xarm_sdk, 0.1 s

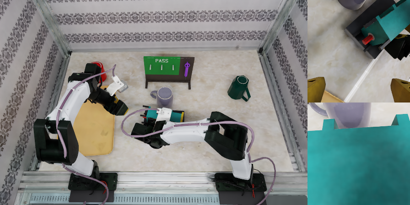R 241 11 62, 72 -13 -68, -23 -97 -5, 73. L 279 187 157, 7 -58 -81, -73 -59 36, 73. Camera -185 17 963, 51 3 -86, 1 -100 -3
right.set_servo_cartesian([241.0, 11.5, 61.6, -175.8, -46.8, -16.3])
right.set_gripper_position(665)
left.set_servo_cartesian([279.2, 187.0, 156.9, 156.2, -27.5, -39.4])
left.set_gripper_position(667)

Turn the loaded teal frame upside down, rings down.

right.set_servo_cartesian([209.3, 18.4, 92.0, -174.2, -45.5, -13.8])
right.set_gripper_position(669)
left.set_servo_cartesian([279.0, 186.9, 156.8, 156.2, -27.5, -39.4])
left.set_gripper_position(669)
